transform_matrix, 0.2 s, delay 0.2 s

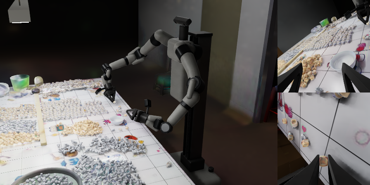R 415 -238 32, -10 71 -69, 20 -67 -72, 13. L 412 194 118, 51 -86 7, -74 -47 -48, 59. Camera 887 1715 825, -31 -89 -34, -95 33 0
right matrix: 0.976 0.195 -0.100 0.415 0.207 -0.668 0.715 -0.238 0.073 -0.718 -0.692 0.032; gripper: 0.013
left matrix: -0.443 -0.739 0.507 0.412 -0.193 -0.474 -0.859 0.194 0.876 -0.478 0.067 0.118; gripper: 0.059

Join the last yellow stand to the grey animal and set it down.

right matrix: 0.975 0.191 -0.113 0.415 0.215 -0.680 0.701 -0.242 0.057 -0.708 -0.704 0.028; gripper: 0.034
left matrix: -0.433 -0.744 0.509 0.409 -0.195 -0.473 -0.859 0.197 0.880 -0.471 0.059 0.114; gripper: 0.060
